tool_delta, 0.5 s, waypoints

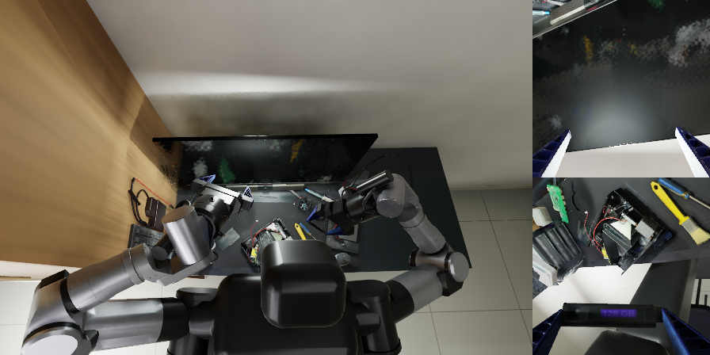R 186 935 189, -56 82 -9, 78 49 -40, 93. L -104 746 276, 15 73 66, -94 -9 32, 103. Camera 1253, 0 93 37, 100 0 0

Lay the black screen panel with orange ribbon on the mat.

R500500500500500500459 L706538572496571445500
